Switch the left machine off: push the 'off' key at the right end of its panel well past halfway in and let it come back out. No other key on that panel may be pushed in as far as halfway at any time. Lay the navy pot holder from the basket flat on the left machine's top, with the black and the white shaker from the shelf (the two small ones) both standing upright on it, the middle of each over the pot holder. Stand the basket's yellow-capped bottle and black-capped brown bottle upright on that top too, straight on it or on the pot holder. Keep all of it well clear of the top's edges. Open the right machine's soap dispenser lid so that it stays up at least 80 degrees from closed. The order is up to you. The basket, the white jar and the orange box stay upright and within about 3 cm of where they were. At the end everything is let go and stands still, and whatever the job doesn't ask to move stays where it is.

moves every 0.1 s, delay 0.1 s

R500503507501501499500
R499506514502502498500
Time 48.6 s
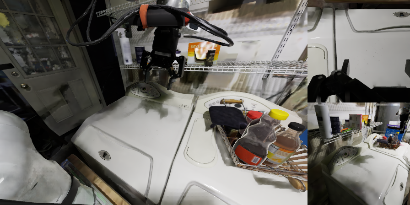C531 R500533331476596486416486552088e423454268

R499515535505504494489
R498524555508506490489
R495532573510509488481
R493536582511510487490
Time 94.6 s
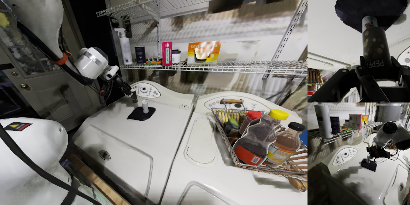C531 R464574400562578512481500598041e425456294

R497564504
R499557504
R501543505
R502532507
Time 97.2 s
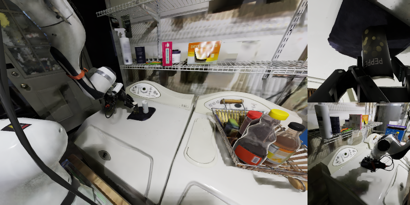C531 R463596402561579511482500598054e425462312

R500501498500500500509
R499502497
R499502497
R499502497
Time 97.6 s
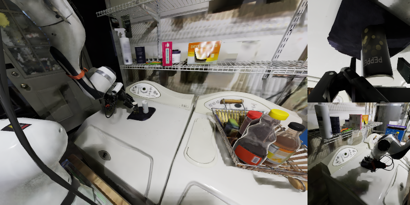C531 R463596402561578511482500598068e425461311

R499501498
hold
hold
hold
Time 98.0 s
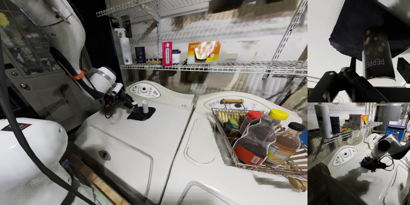C531 R463596401561579511482500598068e424461311

R494494499
R488488498
R476475496
R465463493
R466447490
R471435489
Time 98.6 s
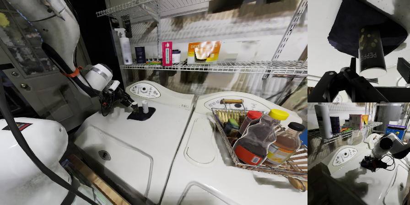C531 R457590402560579514481498598068e424459306

R487430485497501500500
R500431482496501501500
R520442471495500504500
R535453462495500506500
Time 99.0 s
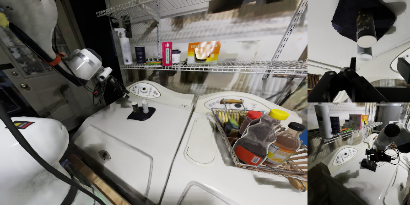C531 R454571401560578514481497598068e424455292

R552466451494500509500
R563475444494500511500
R566480442495499513500
R564482444496498514500
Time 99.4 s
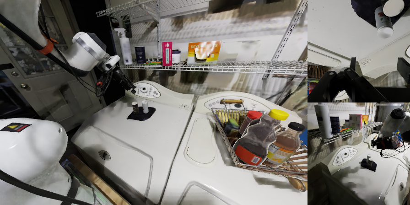C531 R471559389556582510481500598068e428454275

R562483446497497515500
R561483448497497515500
R561483450498497514500
R562482452498497514500
